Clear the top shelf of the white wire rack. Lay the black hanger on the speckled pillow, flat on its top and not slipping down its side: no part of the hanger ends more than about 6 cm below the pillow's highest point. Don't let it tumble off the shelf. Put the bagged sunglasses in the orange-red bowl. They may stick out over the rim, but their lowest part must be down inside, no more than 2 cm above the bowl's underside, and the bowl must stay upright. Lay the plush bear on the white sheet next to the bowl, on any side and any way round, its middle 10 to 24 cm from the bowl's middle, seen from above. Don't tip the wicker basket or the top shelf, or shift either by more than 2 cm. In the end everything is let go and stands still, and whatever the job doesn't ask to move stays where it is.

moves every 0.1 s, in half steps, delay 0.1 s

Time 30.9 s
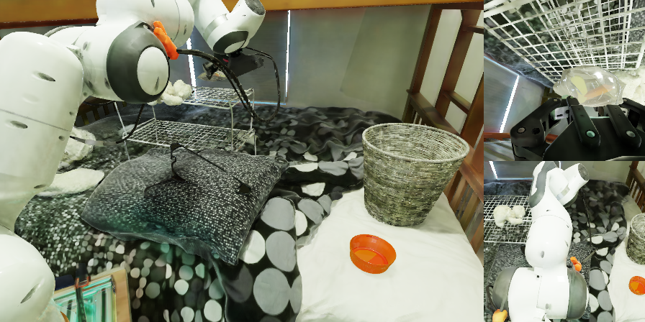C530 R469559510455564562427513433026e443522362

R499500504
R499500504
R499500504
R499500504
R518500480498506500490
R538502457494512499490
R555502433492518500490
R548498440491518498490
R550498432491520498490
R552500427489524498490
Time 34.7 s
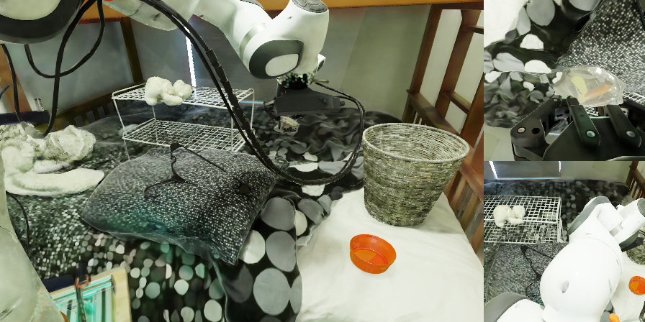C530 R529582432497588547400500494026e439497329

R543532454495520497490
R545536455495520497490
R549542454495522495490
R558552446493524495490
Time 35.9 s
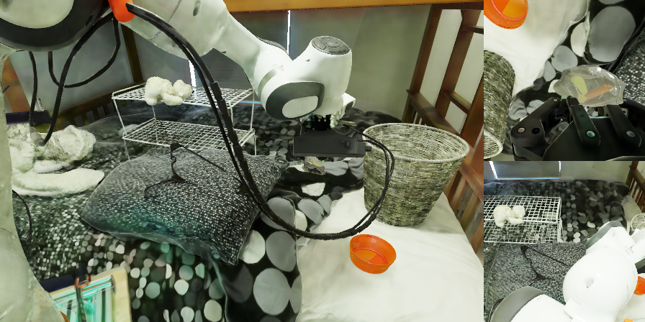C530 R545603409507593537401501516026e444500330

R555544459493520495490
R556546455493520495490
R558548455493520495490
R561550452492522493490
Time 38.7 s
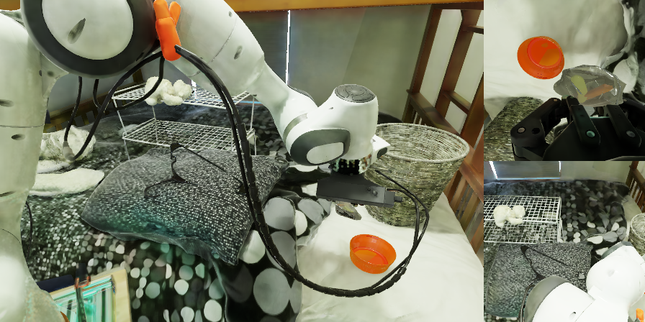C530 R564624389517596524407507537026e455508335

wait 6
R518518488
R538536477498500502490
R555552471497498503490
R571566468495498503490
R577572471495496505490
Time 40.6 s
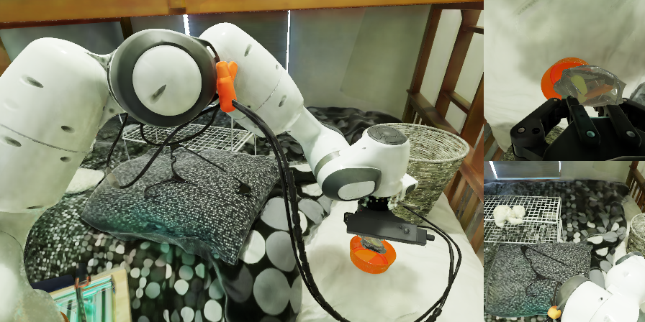C530 R580645378516597517408508538026e470525339

R506536511507496503490
R506530511507496503490
R508528510509498502490
R508526510508498500490
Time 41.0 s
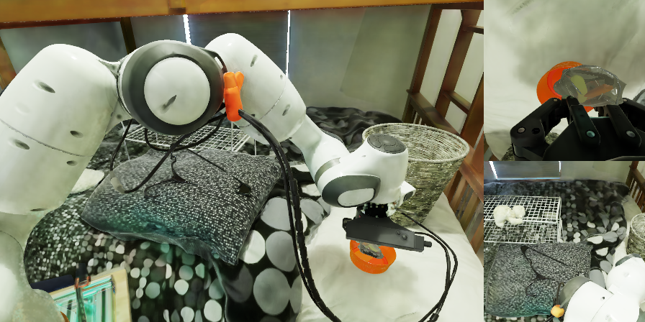C530 R579650379514598516407507537026e472527340

R508526510508498500490
R508524510508498500490
R508518510508498500490
R509512512508498500490
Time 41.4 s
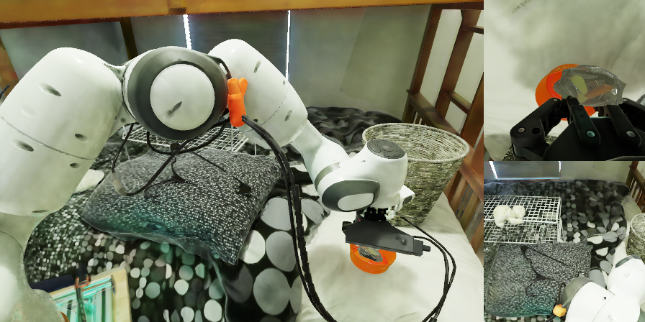C530 R579653378514598516408507537026e473529340

R509508512508498500490
R507506513508498500490
R506506511508498500490
R506506507506498501490
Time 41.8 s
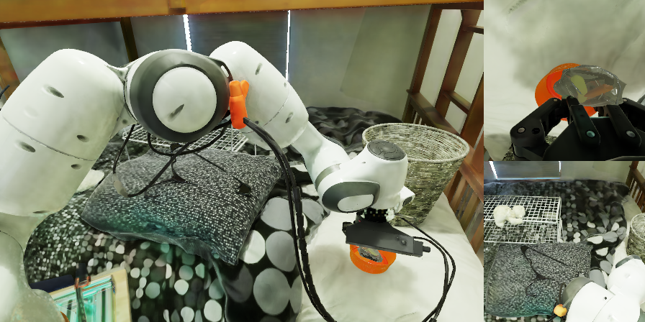C530 R580653379514598517407507537026e473529340

R505506503
R503504503
hold
hold
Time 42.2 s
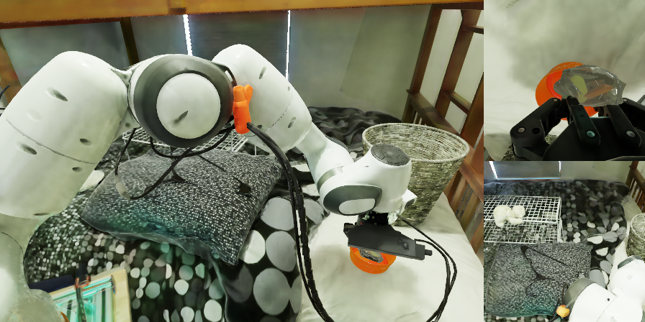C530 R580654379514597519407506537026e474530339

hold
hold
hold
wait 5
R498498498500500500524
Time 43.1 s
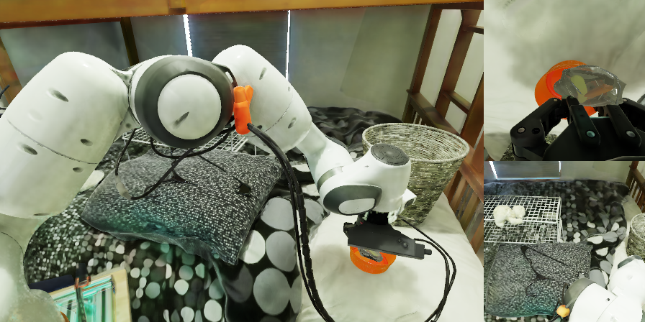C530 R580654380514597520407506537026e474531339

R498498498500500500524
R498498498500500500524
R498498498500500500516
R498498498500500500506
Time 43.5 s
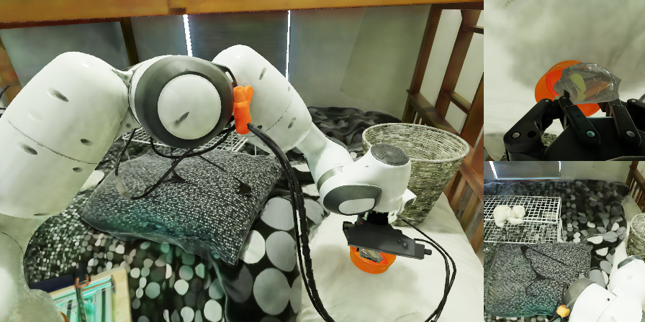C530 R580654380514597520407506537046e474531339

hold
hold
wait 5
R493452495
R488406490
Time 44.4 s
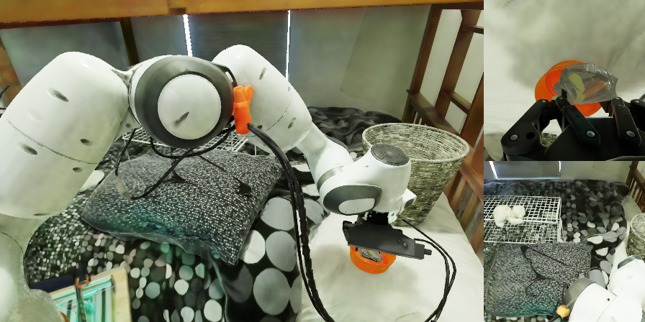C530 R581654380514597520407506537050e474530339

R462378506499506504505
R435368521498510509505
R401382542495518515510
R380398557494522520507
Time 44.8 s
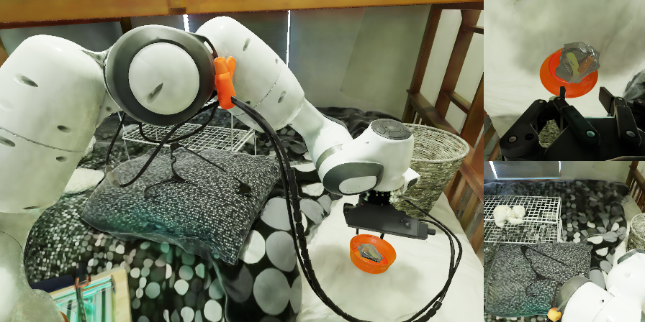C530 R579638383515596521408506539055e468522338

R371412563492524520512
R370416561492526520507
R374418559492528520511
R377416554492528520506
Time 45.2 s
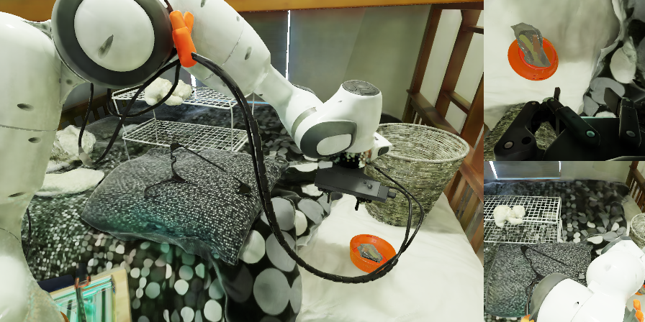C530 R562624396510597520412499548069e457511339

R391426545492526518512
R405436535491522516507
R418446528491522514505
R441462513490516510500
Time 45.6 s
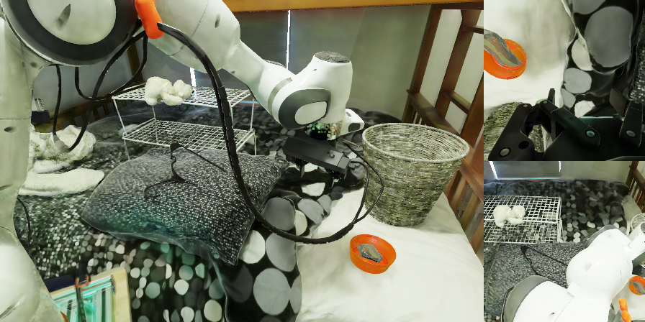C530 R546613406504598520418492557082e448505337

R444464514490516510506
R442464517490518510506
R436458524490518510506
R447464518490516508500
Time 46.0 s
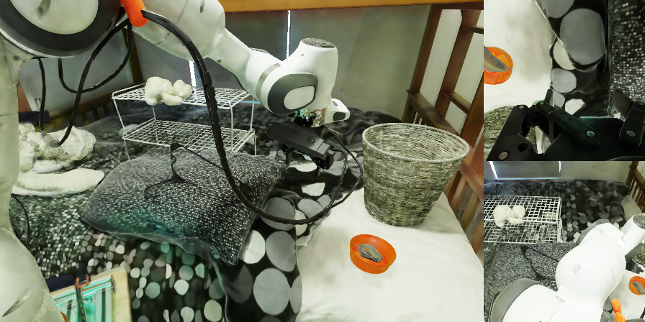C530 R538607412501598520423488563088e444502336

R444462523492516508500
R442460523490516510500
R435456529490518510500
R447464522490516508500
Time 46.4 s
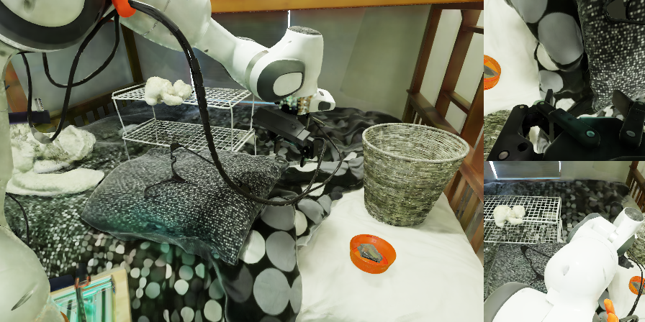C530 R529602418498598520428485568088e440500335

R446460526490516508500
R445460529490516508500
R440456534490518508500
R453462527489516506500
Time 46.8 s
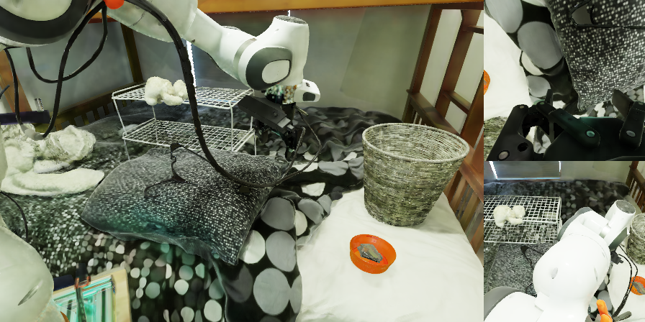C530 R520597424494598520433482572088e437498334

R451460529489516506500
R450458532490518508500
R445454537490518508500
R457462530489516506500
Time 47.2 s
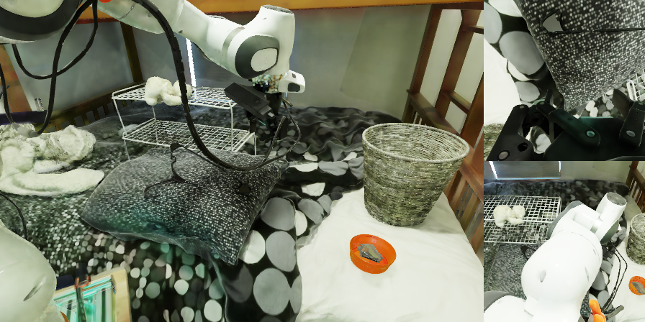C530 R510591430491598520439479576088e435497334

R454462533489516506500
R450460534489518506500
R443458539490520508500
R455464530489516506500
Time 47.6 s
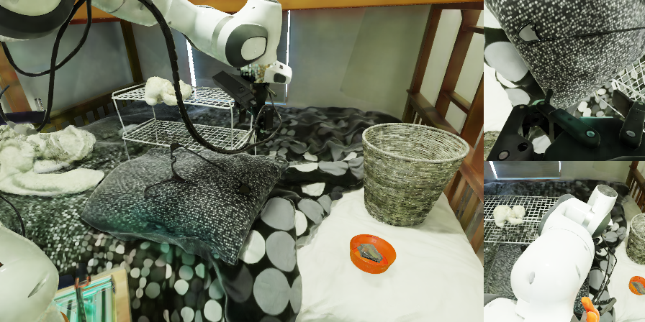C530 R502586436488597520445477580088e433497334

R454462533489516506500
R450460535490518508500
R444456541490520508500
R454464535492518508500
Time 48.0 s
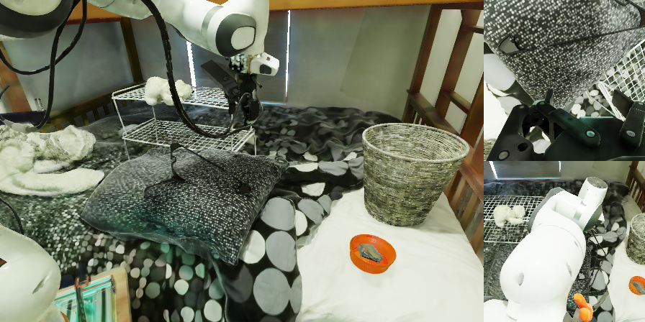C530 R493581442486597520451476584088e431497334

R451464537492518508500
R449462538492518510500
R440458546492520510500
R453464537492518510500
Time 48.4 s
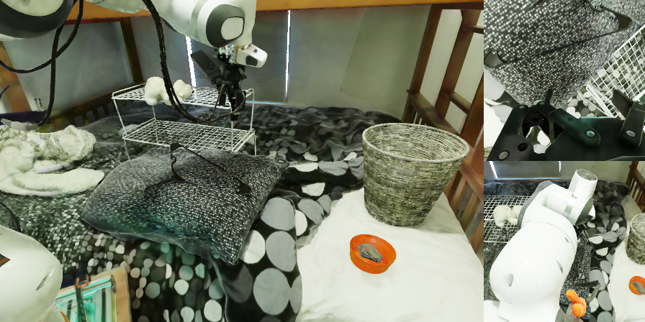C530 R485576448484597520457475587088e430497335

R450464542492518510500
R448464544492520510500
R442462552490520512500
R454470543492518510500
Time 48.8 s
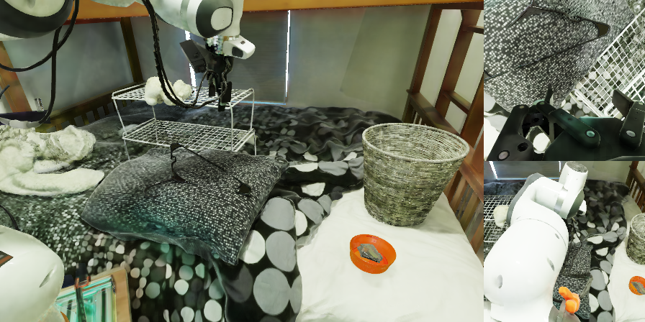C530 R476570454481596521464473589088e428497336

R453472547490518510500
R452472550490520510500
R445468555490520512500
R455474549492518510500
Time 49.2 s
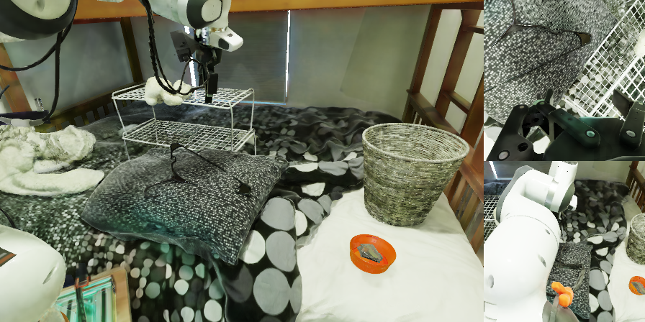C530 R467565460478595522472472592088e427497338

R453472549492518510500
R452470552490520510500
R445466557490520510500
R457474548492518508500
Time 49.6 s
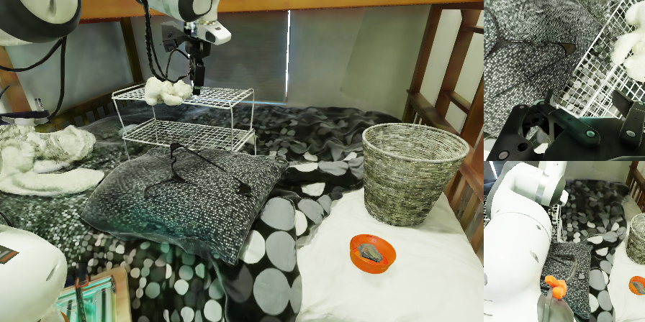C530 R458560467476594524479471593088e426498341

R454474551492518508500
R452472552490518510500
R443468556490520512500
R457474548490518510500
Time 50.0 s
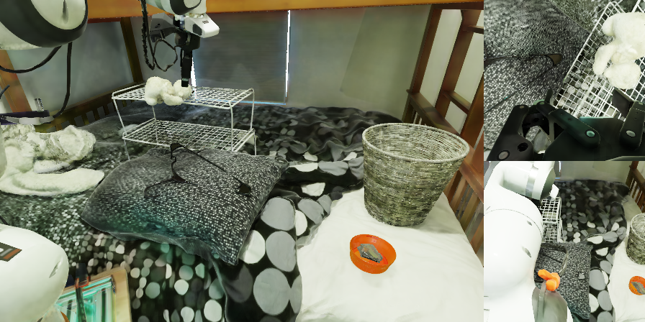C530 R449555474474593525487471595088e426500344

R456474551492518510500
R452472554490520510500
R447470555490520510500
R455476549492518508500
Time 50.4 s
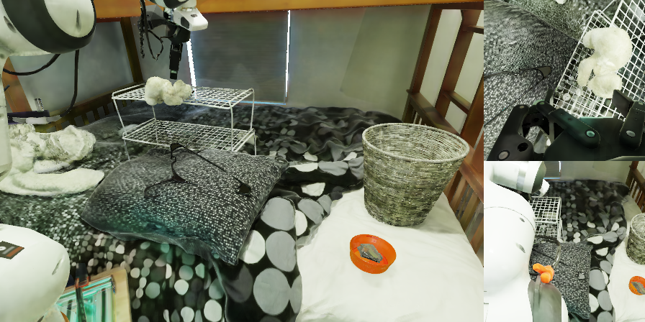C530 R440550480471592527494471595088e425503348

R461480545492516508500
R470484539492516508500
R475486534492514508500
R480488531491514506500
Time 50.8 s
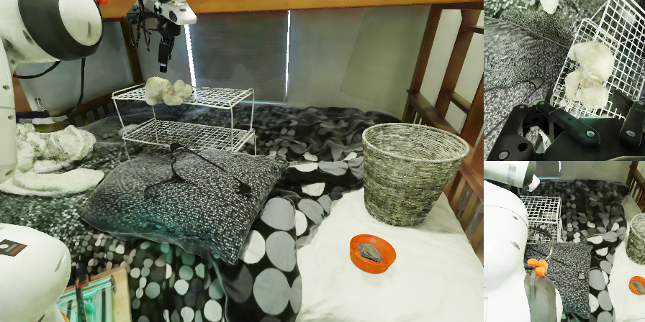C530 R433546486470591528500471596088e424506353

R483492526491512506500
R489494523491512506500
R492496520491510504500
R494498518493510504500
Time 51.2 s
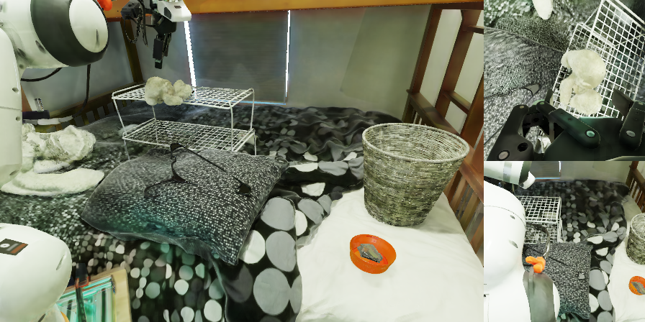C530 R429543489468591528504471596088e424508356

R493498516493510504500
R491500514493510504500
R494500511493508504500
R500504508493508504500
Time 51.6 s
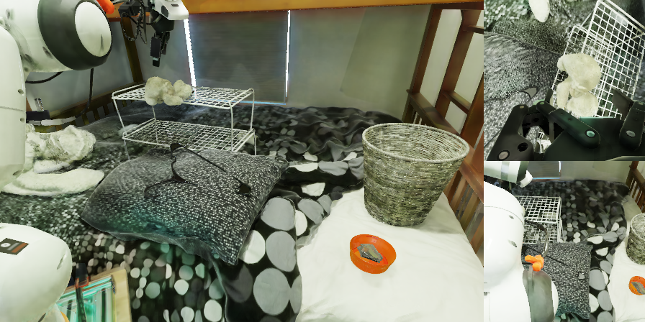C530 R427542491468590529506471596088e424510358

R505506505493508504500
R507508503490506502500
R506508501490506502500
R507506503492506502500
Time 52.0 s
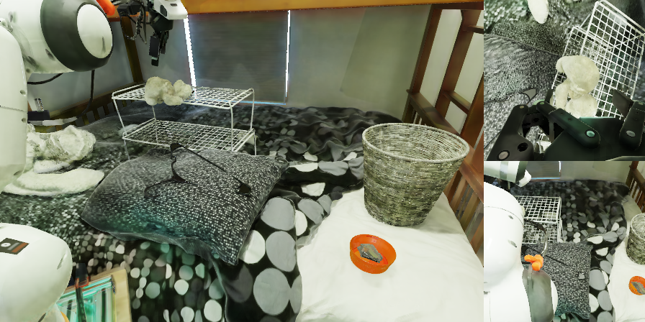C530 R426542492468590529507472596088e424510359

R510504506494506501500
R511498504
R509492502
R506490501
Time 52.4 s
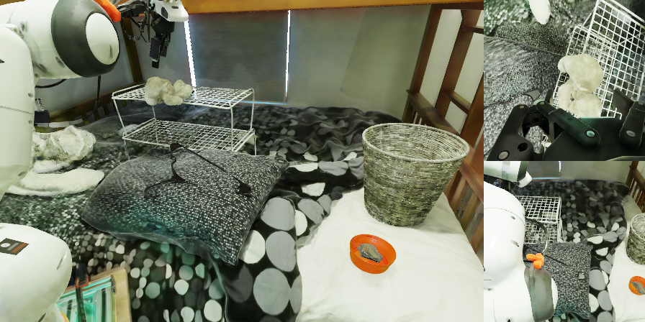C530 R427544492467591526509475596088e424513361

R502492500
R500496498
hold
R500504498
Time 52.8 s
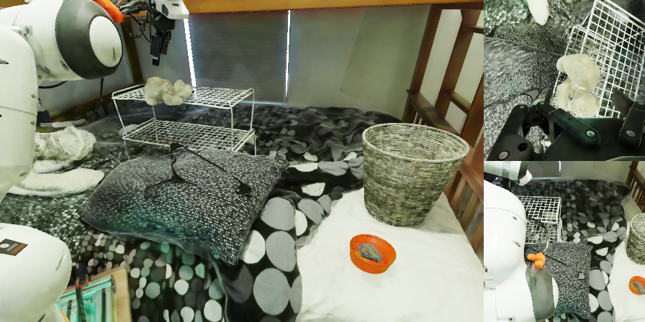C530 R427542492467591527510475596088e425514362

R502504498
R502504498
hold
hold
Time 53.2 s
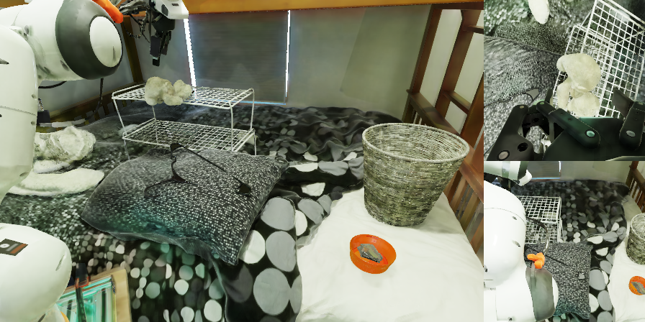C530 R427542492468591527509475596088e425514362

hold
hold
hold
hold
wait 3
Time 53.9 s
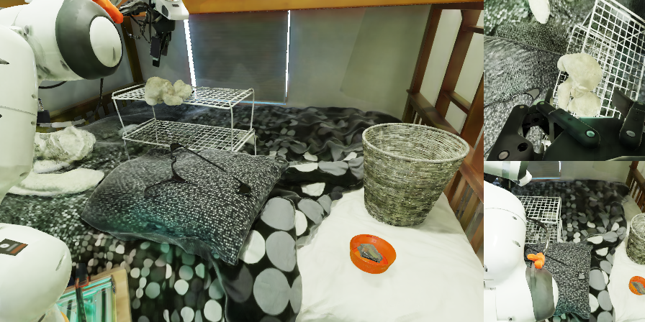C530 R427543492468591526509476597088e425514362

hold
R493520516
R487544532
R480564547
R475580561
R472588568
R478574560
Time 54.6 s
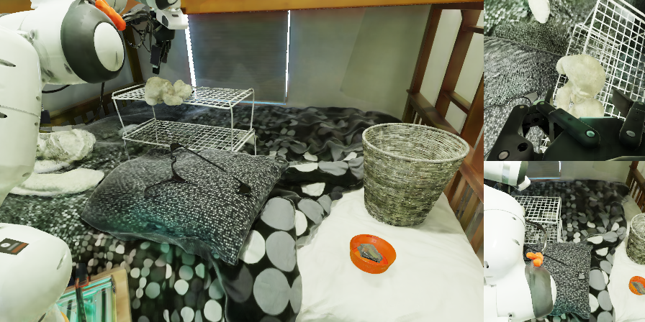C530 R425551496467591525509477597088e424516364

R480568556
R481562553
R482552549
R483548545
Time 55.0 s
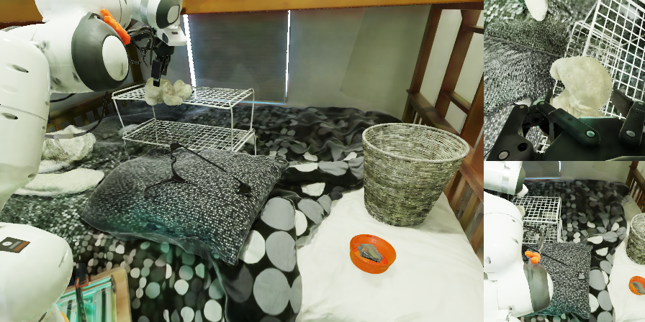C530 R421562501467591524509477597088e423521368

R488534539
R491526533
R493518526504502499495
R495514522504502499495
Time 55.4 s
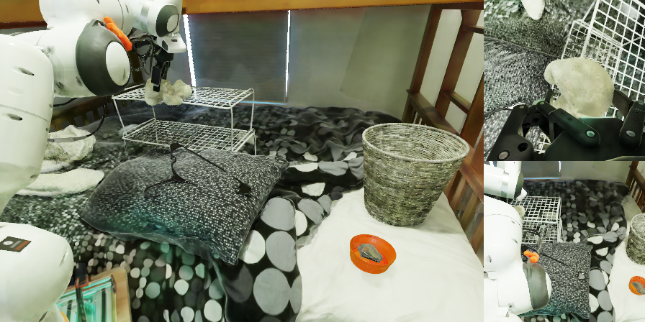C530 R419567504467591526509476597087e423523370

R496512519
R498510517
R500510516
R500508516
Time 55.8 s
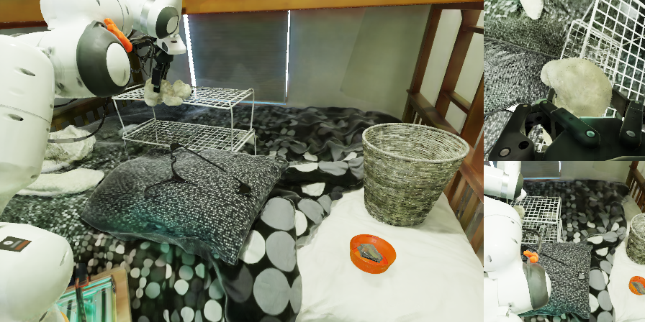C530 R419568505467591526509476597082e422523370

R499506515
R499504513
R500500510
R502498508
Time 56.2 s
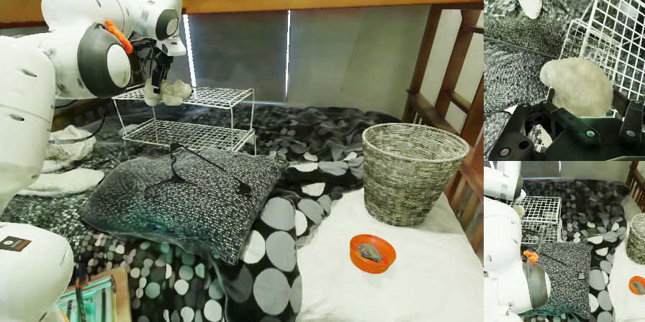C530 R419569506468591527509475596082e422524371

R501498506500500500495
R503498503500500500495
R502500500
R501502496
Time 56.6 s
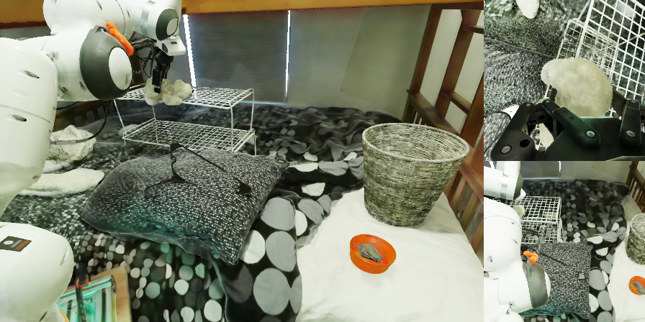C530 R419568507468591528510474596077e422525371

R501502494
R501500494
R501500494
R501500494
R501500494
R501500494
R501500494498498500460
R501500494498498500460
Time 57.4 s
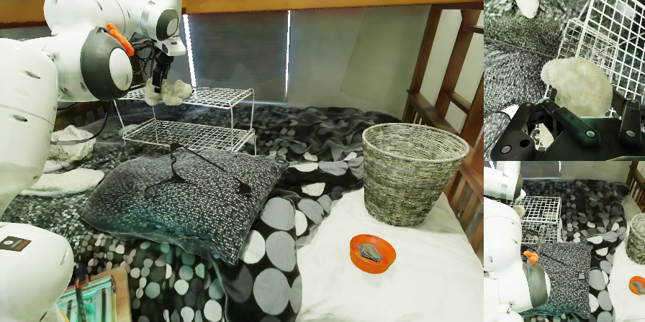C530 R419568507468591528510474596076e422525372

R499500496498498500460
R499502496498498500460
R500502498500500500460
R500502500500500500460
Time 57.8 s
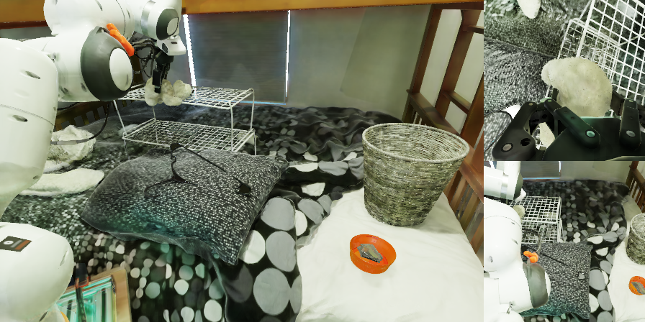C530 R419568507468591527509475596073e422525372

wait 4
R508480488
R514458479
R520430459
R524406441
R524388423
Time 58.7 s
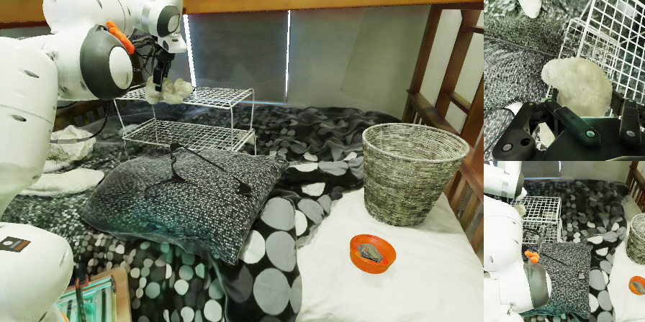C530 R421565505468591527510475596073e423524370

R521382409
R510414426
R502450444
R497482466
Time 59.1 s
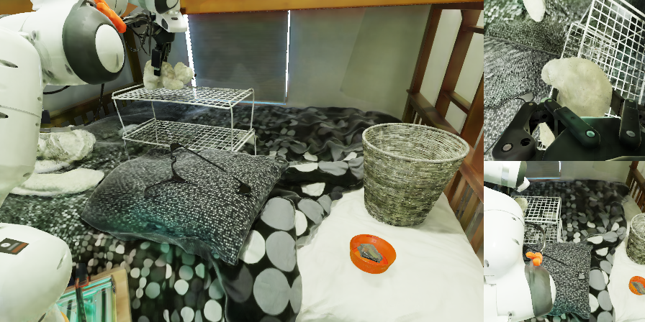C530 R425550497468591527510475596073e424516364

R494500481
R495502487
R496496491
R496488493
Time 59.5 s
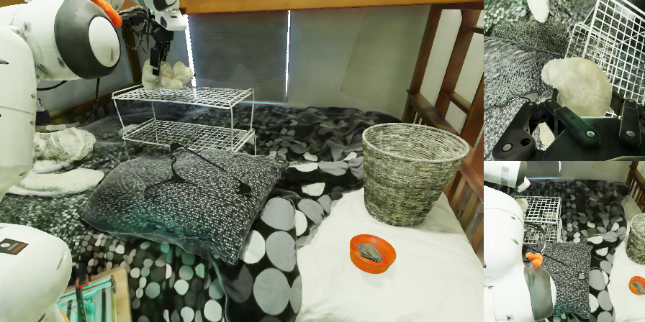C530 R425550494468591526510476597073e424513362

R497486495
R498490498
R499496504
R499502506
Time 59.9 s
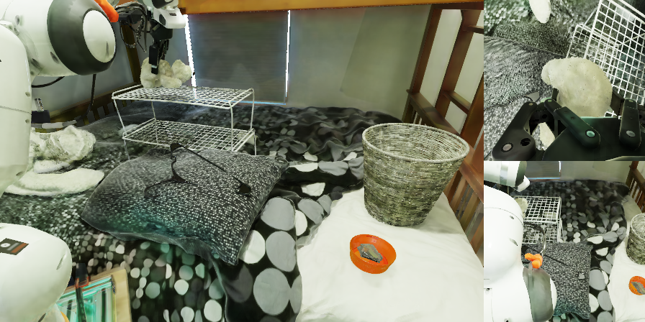C530 R424548492468591526509476597073e423511360

R498504509
R497504507
R497500507
R497498505
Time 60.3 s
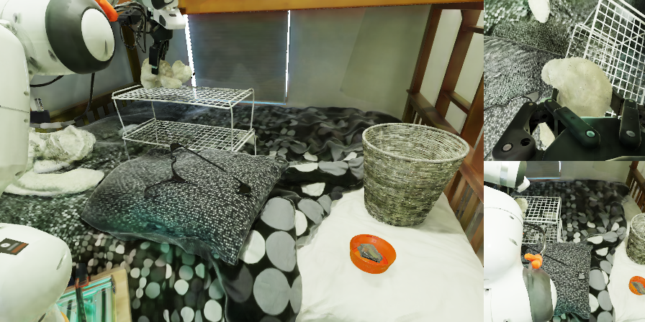C530 R424549493468591527509475596073e423511359

R499498504
R499498504
R499498504
R499498504
R501498504
R501500504
R501500504
R528502488500506500490
R554504474500512500490
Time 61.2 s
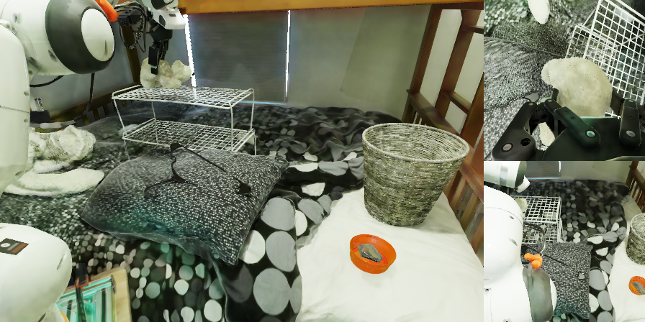C530 R424549493468591527510475596073e423511359

R576506457500518500490
R569506452500516500490
R568504438498518500490
R566504430498518500490
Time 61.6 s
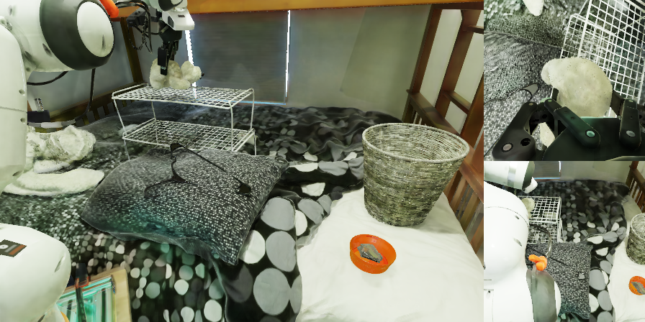C530 R434549491470591530516474595073e425509356

R573506424498520500490
R557508432498516500490
R561508431498518500490
R561510431498518500490
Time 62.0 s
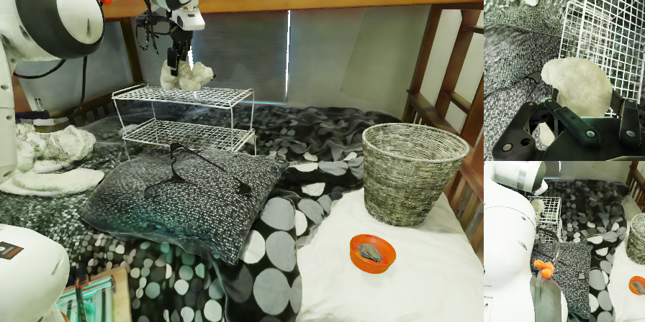C530 R445549485474591533524473593073e426504350

R570512427498520500490
R555510435498518502490
R559512434498518502490
R559512432498520502490
